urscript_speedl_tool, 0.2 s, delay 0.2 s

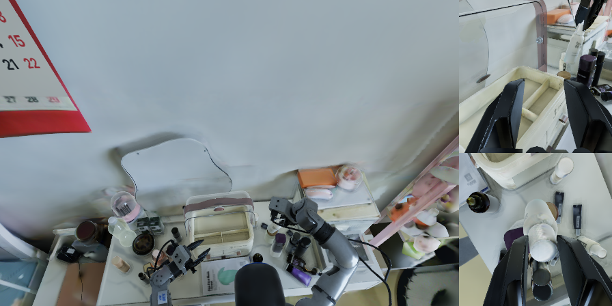R 181 852 390, -34 93 16, 38 -2 93, 23. L -97 830 291, 76 9 65, 65 5 -76, 32. Camera 1107, -1 76 65, 100 1 0

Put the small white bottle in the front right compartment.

speedl(in_tool([0.165, -0.156, 0.041, 0.21, -0.51, -0.83]), a=5) # right
rq_move(255) # right
speedl(in_tool([-0.051, 0.079, 0.134, -0.57, 0.07, -0.09]), a=5) # left
rq_move(66) # left
